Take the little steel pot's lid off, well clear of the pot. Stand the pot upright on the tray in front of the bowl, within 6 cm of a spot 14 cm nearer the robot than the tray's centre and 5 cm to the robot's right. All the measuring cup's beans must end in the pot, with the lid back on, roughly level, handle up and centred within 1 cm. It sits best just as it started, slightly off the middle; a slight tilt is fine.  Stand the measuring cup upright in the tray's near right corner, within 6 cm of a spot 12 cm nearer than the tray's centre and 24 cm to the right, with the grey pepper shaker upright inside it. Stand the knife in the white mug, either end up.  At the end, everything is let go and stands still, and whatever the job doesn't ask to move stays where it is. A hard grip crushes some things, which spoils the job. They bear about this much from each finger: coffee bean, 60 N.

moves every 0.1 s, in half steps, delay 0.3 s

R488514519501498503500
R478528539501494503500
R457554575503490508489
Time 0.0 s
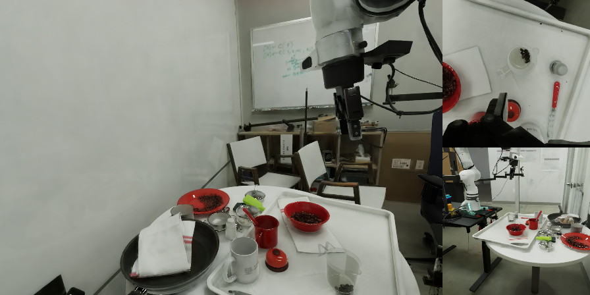C515 R570533366513598488467493406083e662443314

R439576609503484508489
R428590633505482509484
R421594645505480509492
R415596647505478509486
R413592648505478509493
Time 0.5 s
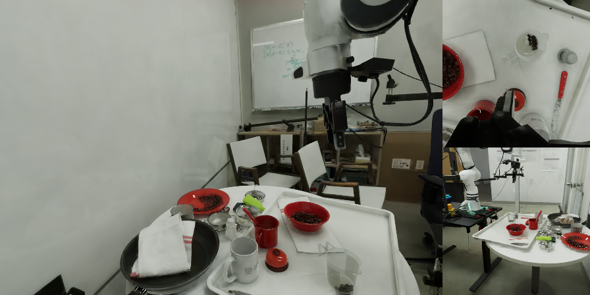C515 R564541374508599490472493404071e656444319

R411590647505478509487
R409590647504478510492
R407590646504480512487
R406592643504480512493
R404592645504480512487
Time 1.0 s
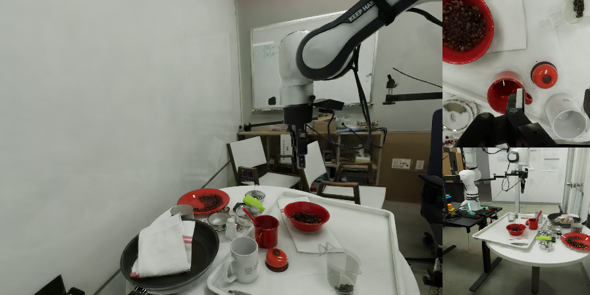C515 R551559399503600495484495401051e637450333

R404592645503480514493
R402596642503480514487
R403600640503480514493
R405612630502482512489
R407620620502486512494
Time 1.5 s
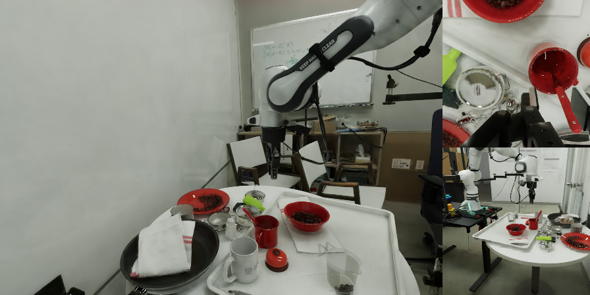C515 R537576423497600498495498400033e620464349

R417622600500488511500
R425618586501492509500
R438590564501494509500
R451564547500496506500
R461532532500496506500
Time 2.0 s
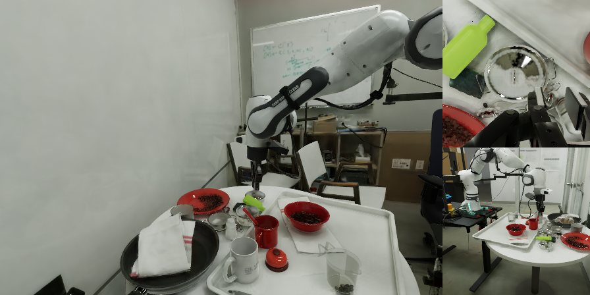C515 R526597443493600499504500400022e608486364

R472508521498496506500
R481496514498496506500
R488490508
R491492505
R492494503
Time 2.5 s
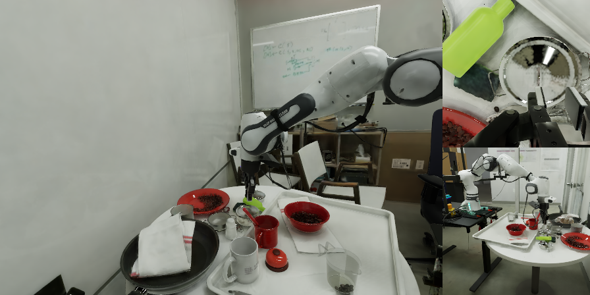C515 R520609449491600501505501400022e604501369

R495498502
R497500503
hold
hold
hold
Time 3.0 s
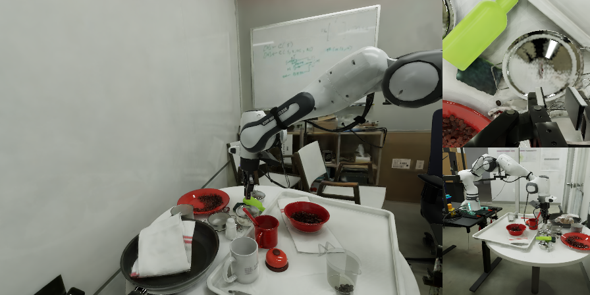C515 R519607450489599500506500400022e605502369

hold
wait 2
R504508501500496500500
R507516505500492500500
R505538509500488500500
R504558510500486500500
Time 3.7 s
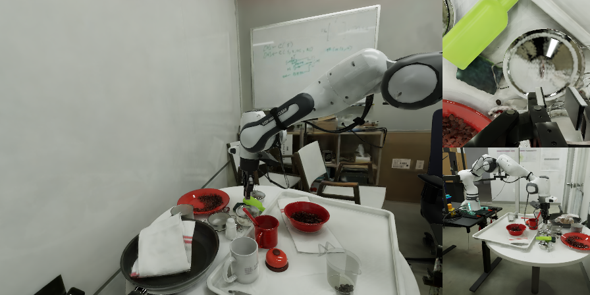C515 R518608450489599499507500400022e605504370

R500566511500490500500
R494568509
R490554509
R488540508
R489522511
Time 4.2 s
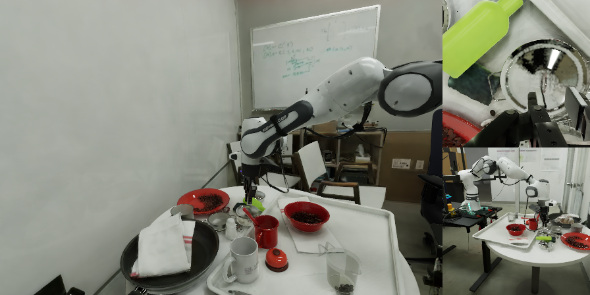C515 R520615450490599497513498401022e604508371

R491508512
R494502510
R494498509
R497500507
R498502506
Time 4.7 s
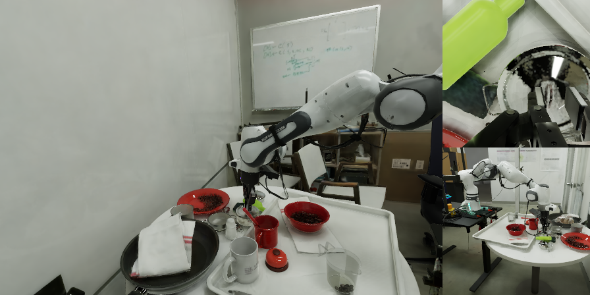C515 R519622450490599497514498401022e604514372

R500504504
R500504504
hold
hold
hold
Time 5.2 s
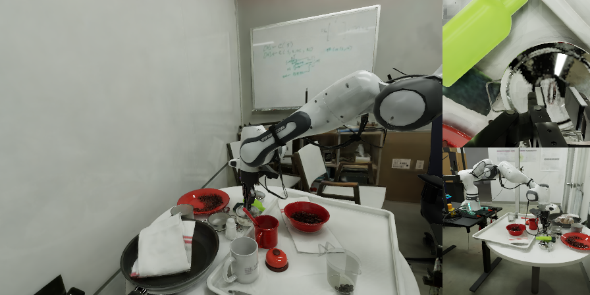C515 R519621451489599497514499401022e604515372

hold
hold
hold
R501498498500500500478
R501498498500500500478
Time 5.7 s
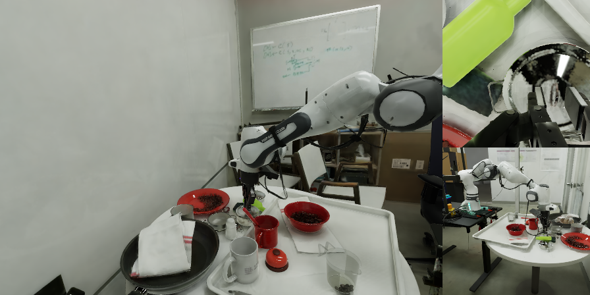C515 R519622451489599498514500401022e604515372

R501498498500500500481
R501498498500500500490
hold
hold
hold
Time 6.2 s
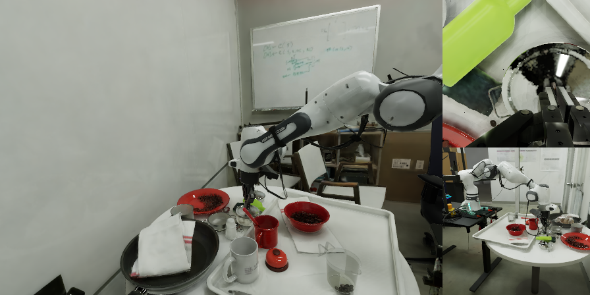C515 R518622451489599498515500401003e604515372

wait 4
R504490495
R507480492
R511438489499502497497
R515398484
R528374468499512497497
R544366449497522497497
R572390417495542496497
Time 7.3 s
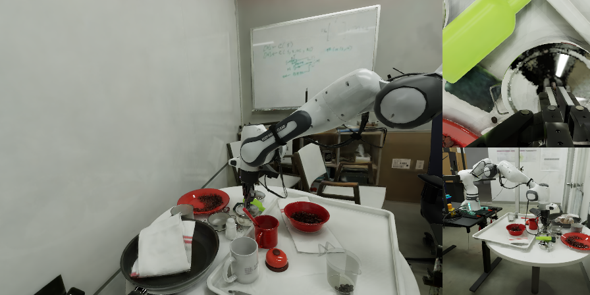C515 R518619452488599499514501401003e604511371

R593416391495556496497
R616450366495570496497
R634470347495580496497
R642486333495586496497
R645496321493590495497
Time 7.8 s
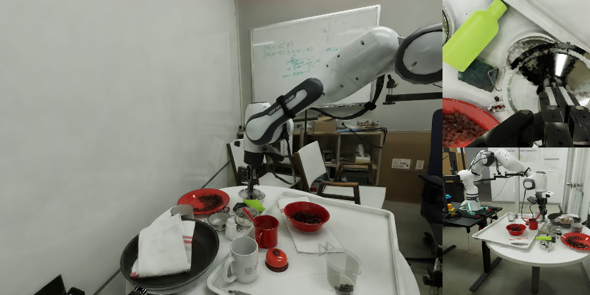C515 R523599445487599502496501400003e608489365

R625500317494592498497
R599492322498592499497
R565486326499592502497
R542486330499592502497
R520490331501594503497
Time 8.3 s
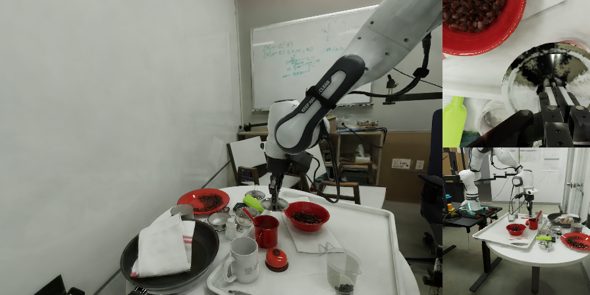C515 R541598417492599506448501414003e615466348

R503494335501594503497
R491506350501588503497
R485516365502582501497
R485540403502568501497
R485560436502554501497
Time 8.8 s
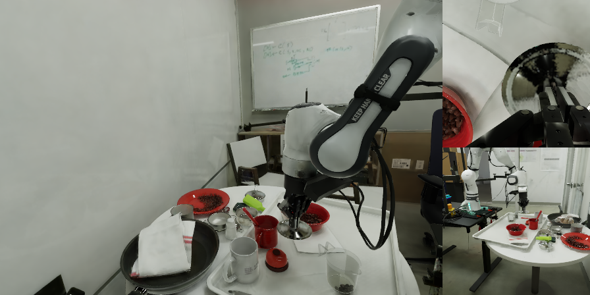C515 R545600383496600509411500455003e618457331

R487590480504538501497
R484616507502526501497
R484620517503516499497
R478614522503512499497
R474590522502510501497
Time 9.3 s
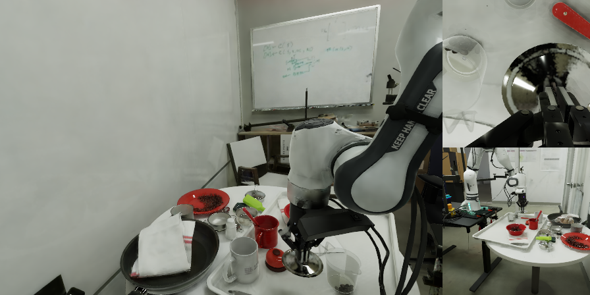C515 R543609363499600510401500486003e613460323

R472568521499510502497
R473550519499508502497
R475538518499508502497
R478526517499506502497
R479516515499506502497
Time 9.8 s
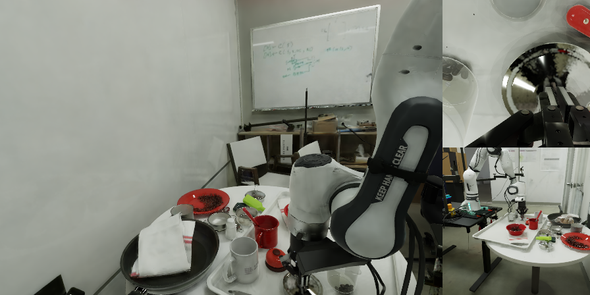C515 R544626363500599511401501489003e601470324

R481510514499506502497
R481506514499506502497
R483506515499506502497
R484506513499506502497
R487506512
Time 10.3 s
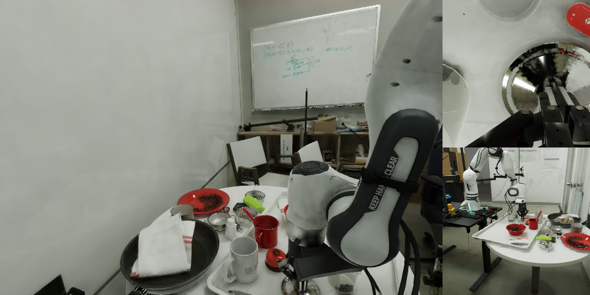C515 R543629364500599511401501489003e599473325

R491506507
R497504503
hold
hold
hold
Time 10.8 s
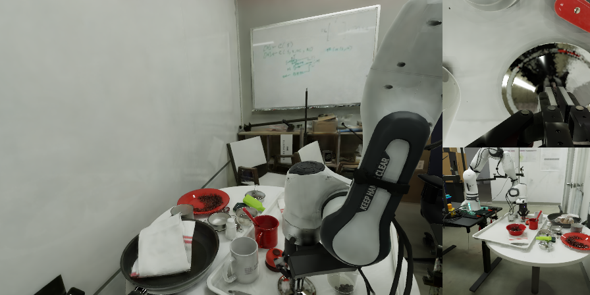C515 R541630366499599511400500493003e598474325

hold
hold
hold
hold
hold
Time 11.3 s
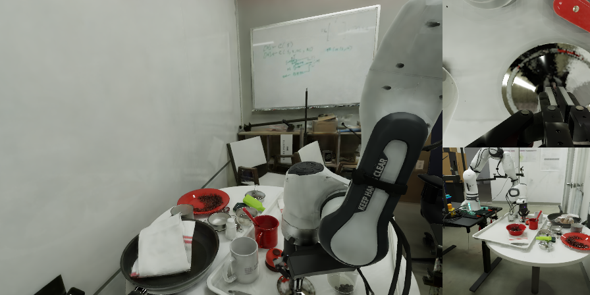C515 R541630366499599511400500492003e598475325

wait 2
R503498499500500500514
R503496499500500500506
R503486499500500500512
R500474500
R499430502500500500511
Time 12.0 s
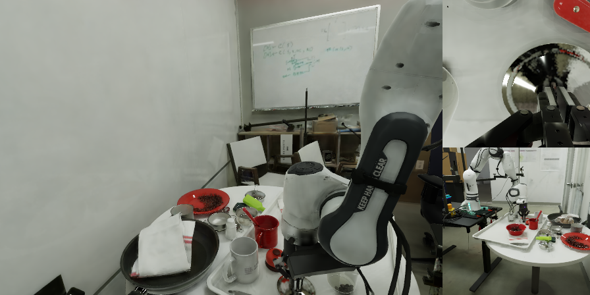C515 R541630365499599510400500492008e598474325

R499388502502500501505
R501350513501498503500
R509328521
R527346552499492502500
R541372581499488502500
